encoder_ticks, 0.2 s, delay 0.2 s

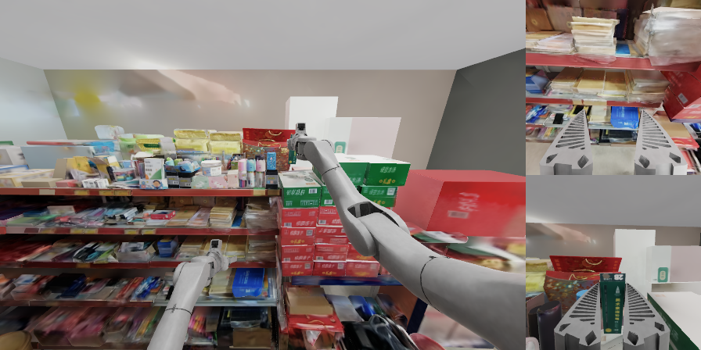R joints -9 -5 -18 -78 25 -44 -27, 781 -162 281, 100 -7 1, -7 -100 0, 54. L joints 67 -1 -1 -101 -1 54 1, 535 229 -324, 77 0 -64, 2 -100 3, 118. Base. Camera -119 23 335, 96 0 -28, 0 -100 0
1943,1992,1843,1157,2338,1548,1737,54,2807,2037,2037,898,2036,2660,2058,118,0,0,2048

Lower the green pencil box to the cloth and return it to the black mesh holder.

1941,2015,1838,1133,2338,1527,1707,47,2807,2037,2037,898,2036,2660,2058,118,0,0,2048
